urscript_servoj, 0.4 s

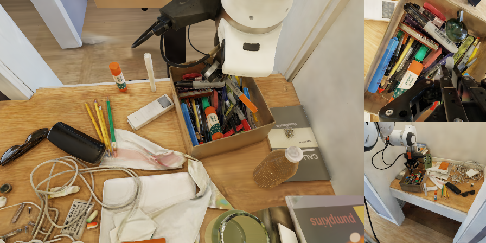R joints 2 33 11 -92 -5 111 -27, 614 129 165, -24 -2 -97, -66 74 15, 9. Camera 928 43 553, -45 0 -89, -1 100 0
servoj([0.0358, 0.5828, 0.1940, -1.5999, -0.0915, 1.9362, -0.4690])
rq_move(228)

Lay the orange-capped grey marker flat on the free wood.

servoj([0.0263, 0.5727, 0.2027, -1.6121, -0.0870, 1.9400, -0.4705])
rq_move(255)
